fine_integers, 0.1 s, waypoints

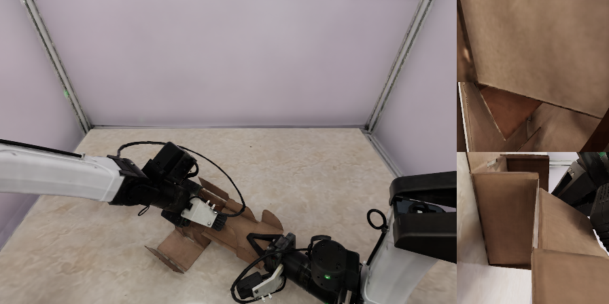R 208 -50 75, 66 73 -18, 10 15 98, 1. L 301 76 64, 38 -43 -82, -70 45 -55, 0. Camera -86 4 580, 76 0 -65, 0 -100 0
20771,-5005,7460,7257,19790,16303,98,30113,7613,6359,-13108,25479,-8664,0

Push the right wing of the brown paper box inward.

19713,-3851,8294,6374,19976,17031,0,31814,8430,6267,-13281,24274,-8775,0
